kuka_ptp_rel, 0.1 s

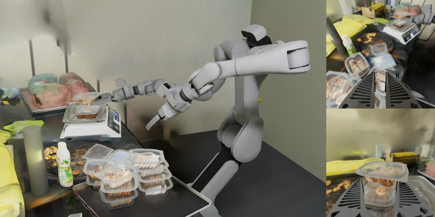R joints -85 -24 22 -95 20 -24 15, 450 -515 202, 98 -8 -20, -8 -100 0, 94. L joints -68 76 160 -128 -87 30 -10, 260 124 281, 43 -56 -71, -79 -61 0, 28. Base. Camera 580 1455 859, -25 -90 -34, -96 27 0

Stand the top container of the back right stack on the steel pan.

R: PTP_REL {A1 0.76, A2 -0.21, A3 0.49, A4 1.41, A5 -0.06, A6 0.36, A7 -0.46}
R: GRIP(53.3)
L: GRIP(29.9)
